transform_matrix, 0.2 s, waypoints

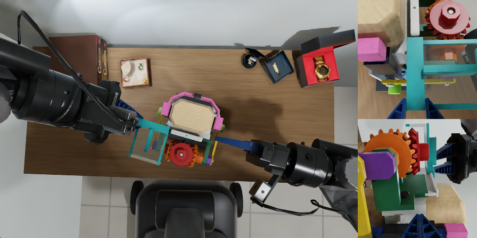R 282 -72 289, 26 97 0, 0 0 100, 0. L 319 118 322, -15 -63 -76, -97 26 -2, 17. Camera 292 5 858, 6 4 -100, 1 -100 -4
right matrix: -0.966 -0.004 0.257 0.282 0.257 0.000 0.966 -0.072 -0.004 1.000 0.000 0.289; gripper: 0.000
left matrix: -0.210 -0.965 -0.155 0.319 -0.730 0.260 -0.632 0.118 0.650 -0.020 -0.760 0.322; gripper: 0.017

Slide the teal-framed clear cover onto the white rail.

right matrix: -0.967 -0.007 0.255 0.283 0.255 0.002 0.967 -0.067 -0.007 1.000 0.000 0.290
left matrix: -0.211 -0.965 -0.153 0.319 -0.731 0.260 -0.631 0.117 0.649 -0.021 -0.760 0.322; gripper: 0.003
